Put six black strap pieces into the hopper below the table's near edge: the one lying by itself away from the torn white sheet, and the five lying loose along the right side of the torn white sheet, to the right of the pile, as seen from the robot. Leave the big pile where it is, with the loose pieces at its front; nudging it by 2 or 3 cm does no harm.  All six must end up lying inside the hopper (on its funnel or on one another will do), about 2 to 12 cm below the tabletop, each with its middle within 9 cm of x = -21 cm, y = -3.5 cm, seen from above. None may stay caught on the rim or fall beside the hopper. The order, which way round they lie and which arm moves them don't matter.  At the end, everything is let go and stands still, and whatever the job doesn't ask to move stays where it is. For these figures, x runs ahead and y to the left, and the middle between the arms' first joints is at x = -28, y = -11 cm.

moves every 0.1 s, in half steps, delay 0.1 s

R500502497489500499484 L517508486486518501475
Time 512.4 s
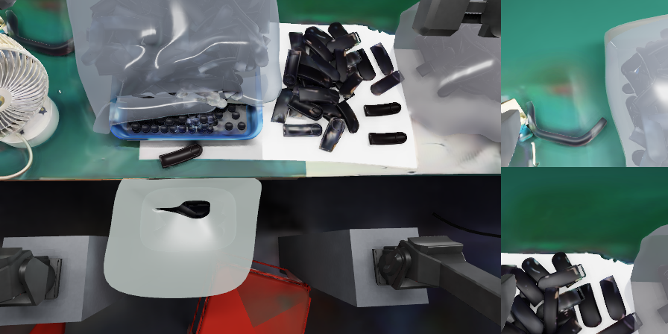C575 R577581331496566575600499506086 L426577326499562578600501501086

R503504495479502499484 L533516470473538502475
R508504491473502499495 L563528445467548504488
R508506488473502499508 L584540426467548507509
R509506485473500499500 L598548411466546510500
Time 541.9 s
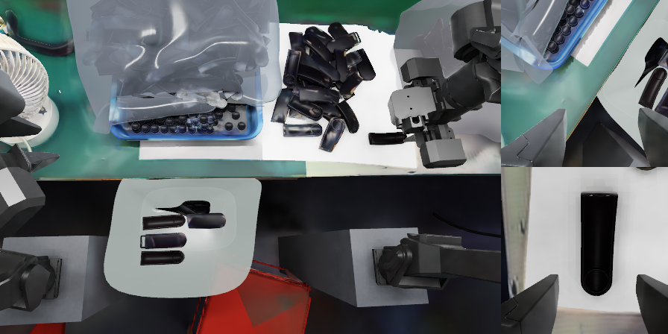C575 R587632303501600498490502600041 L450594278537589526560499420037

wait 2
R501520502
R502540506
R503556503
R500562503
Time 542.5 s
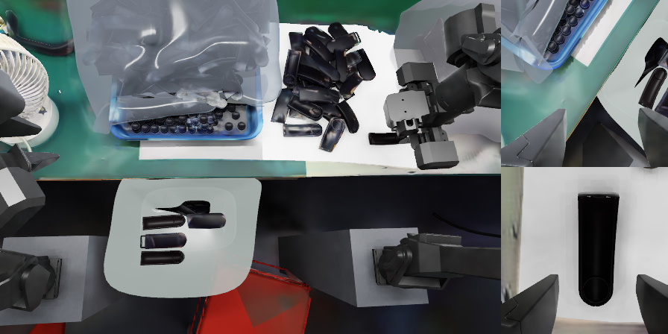C575 R587637304501600498491502600041 L450594278537589526560499420037

R500552500
R500538500
R500518500500498500469
R500508500500498500469
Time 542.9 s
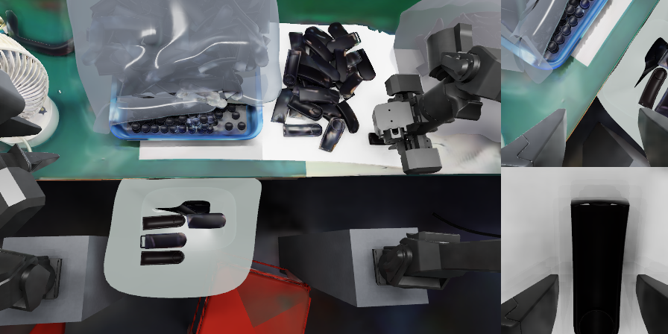C575 R588646303501600498491502600034 L450594278537589526560499420037

R500500500500500500481
R500500500500500500489
R500500500500500500489
R500500500500500500489
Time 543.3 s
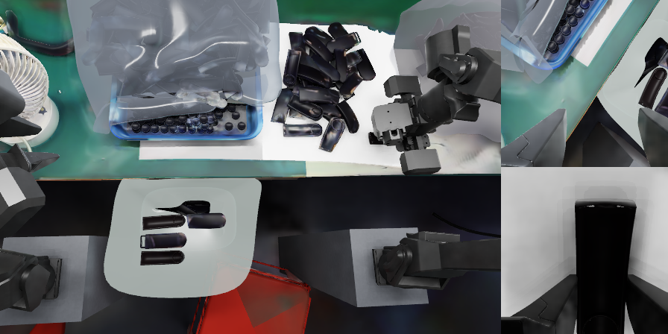C575 R588646303501600498490502599021 L450594278537589526560499420037

R500484500
R500468500
R489442496
R478428489
R471442487
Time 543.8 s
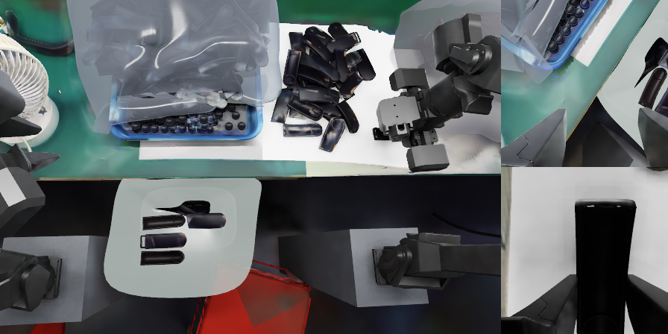C575 R586638303501600498490502599021 L450594278537589526560499420037

R472464485
R482486491
R495494497
R500500500
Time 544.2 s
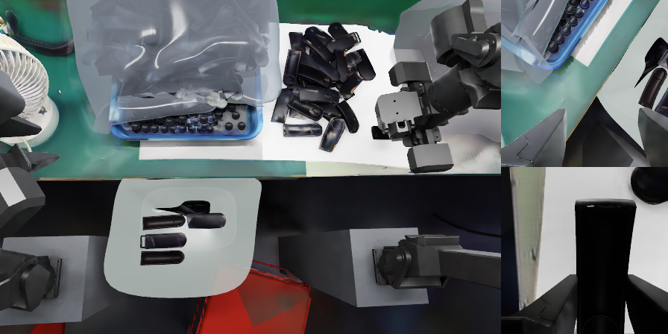C575 R582632301501600498490502600021 L450594278537589526560499420037

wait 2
R482500497
R462500492
R425500482
R400500474500504500490
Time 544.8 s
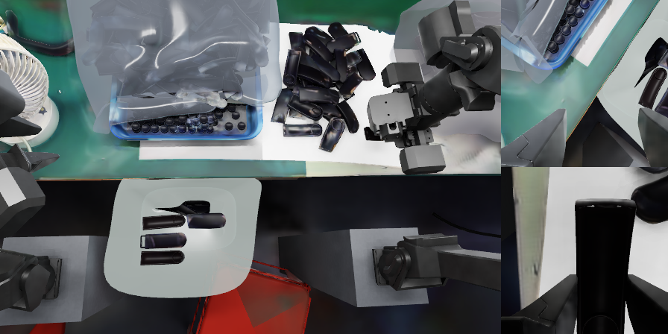C575 R576632300501600498490502599021 L450594278537589526560499420037

R378500469
R371500467
R367500465
R369502463500504500490
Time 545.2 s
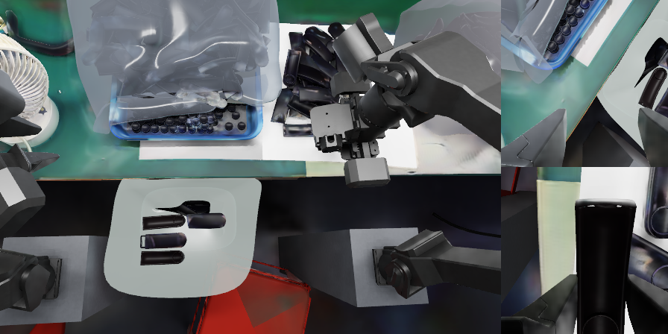C575 R552632293502600499491502600021 L450594278537589526560499420037

R371502457
R374502448
R381504435
R389506423
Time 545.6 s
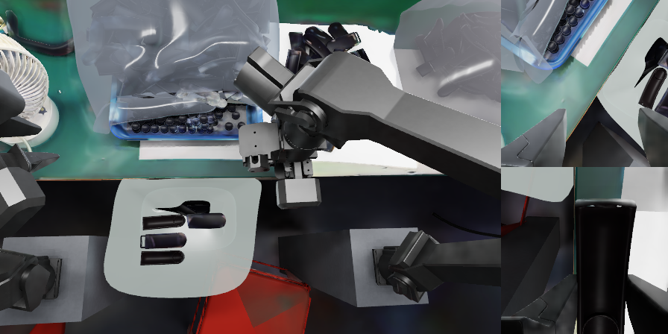C575 R527632284503600499493501600021 L450594278537589526560499420037

R405508404500502500490
R419510393
R433526387500504500490
R439540389
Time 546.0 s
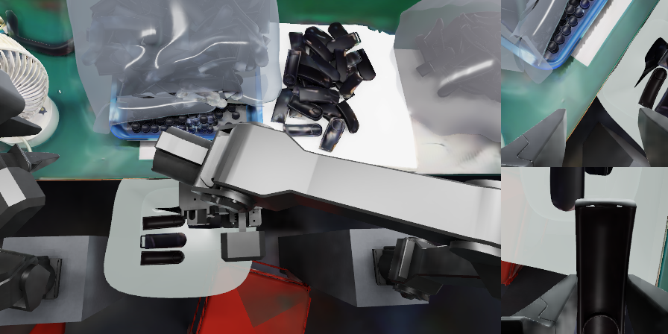C575 R508635264503600500494500600021 L450594278537589526560499420037

R452562407
R460574424
R474572449500502500490
R483562464
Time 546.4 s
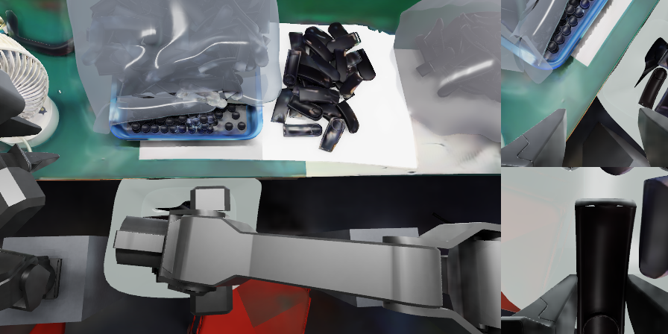C575 R499647247503600500495500600021 L450594278537589526560499420037

R492550484
R496542495
R500522500500502500518
R502506499500502500518
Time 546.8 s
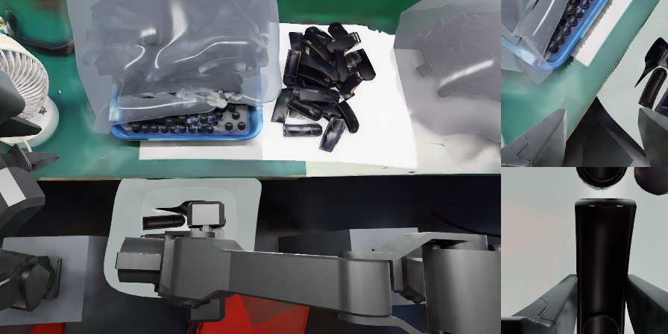C575 R498657244503600500496500600022 L450594278537589526560499420037

R499498498500500500514
hold
hold
hold
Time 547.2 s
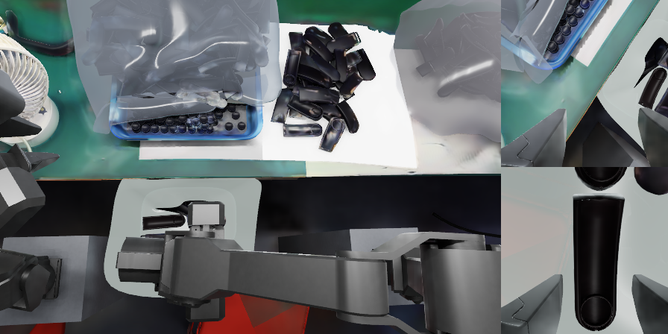C575 R498657244503600500496500600036 L450594278537589526560499420037

hold
R504480505500514500500
R506460508500526500500
R517422520500534500500
R525396531500534500500
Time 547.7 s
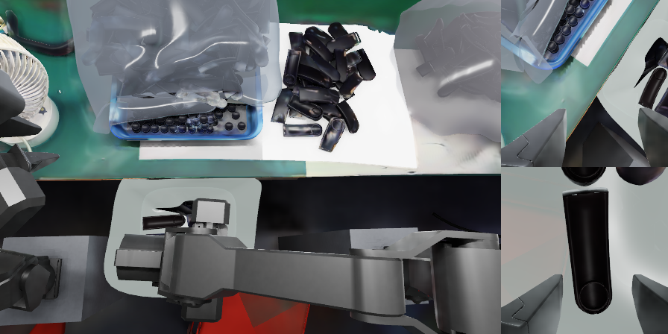C575 R499651245503600500508499600036 L450594278537589526560499420037

R547396557500534500500
R565410576500534500500
R582446596500534500500
R588474604500532500500
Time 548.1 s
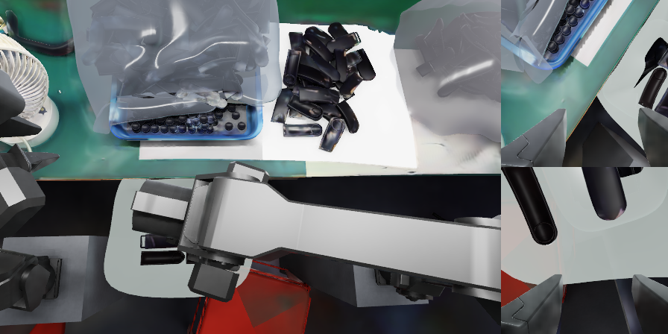C575 R509632257503600500532499595036 L450594278537589526560499420037

R594494607500532500500
R593498610500532500500
R593502610500532500500
R593502610500532500500
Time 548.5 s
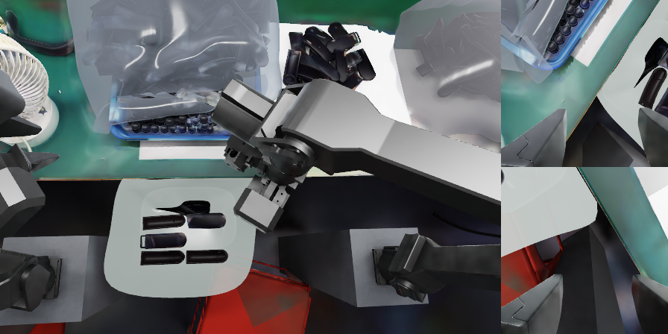C575 R527630279503600498552500585036 L450594278537589526560499420037

R595502608500534500500
R593500610501534502500
R593500610500534500500
R592500608500532500500
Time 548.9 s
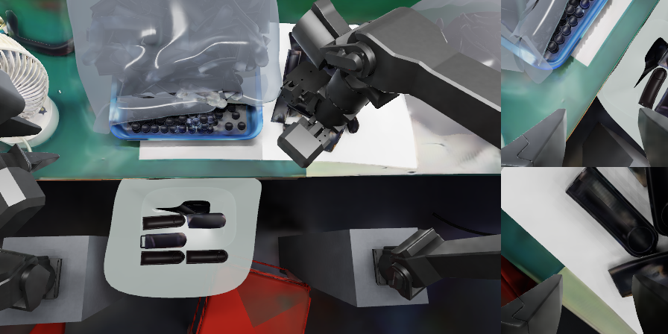C575 R546630301502600498571500571036 L450594278537589526560499420037

R594502607500532500500
R593500610500532500500
R593500610500534500500
R592498608500532500500
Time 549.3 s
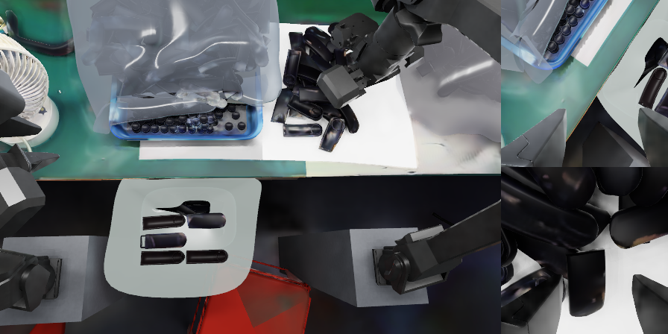C575 R565631323501600497585500552036 L450594278537589526560499420037

R577512590500528500500
R562526576502526499500
R533540540500514500500
R514546517
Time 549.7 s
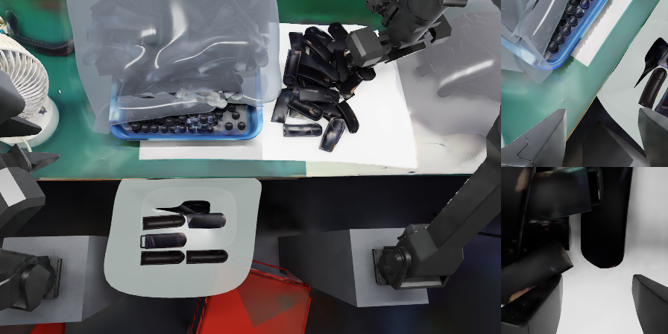C575 R579635340501600496593500536036 L450594278537589526560499420037

R501530502
R500510500
hold
hold
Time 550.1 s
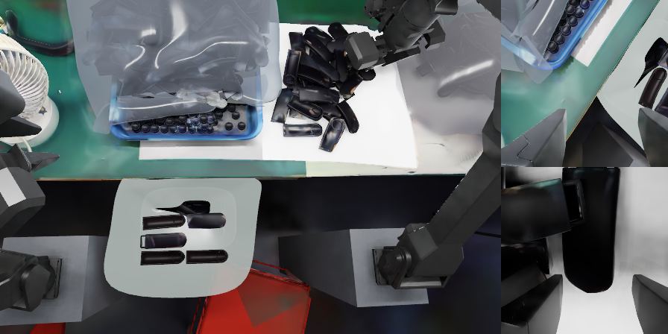C575 R580640341501600496594500535036 L450594278537589526560499420037

hold
hold
R496510501
R493520501
R494526499
